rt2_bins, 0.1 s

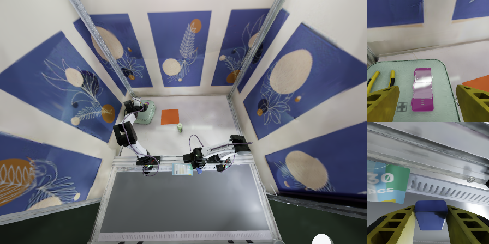R -60 -116 48, -24 -8 -97, 29 -96 1, 36. L 499 384 173, 88 -20 -42, -22 -98 0, 69. Camera -166 -16 942, 51 1 -86, -2 -100 -2

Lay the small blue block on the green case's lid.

0 137 130 135 129 128 121 255 123 119 127 131 129 124 62
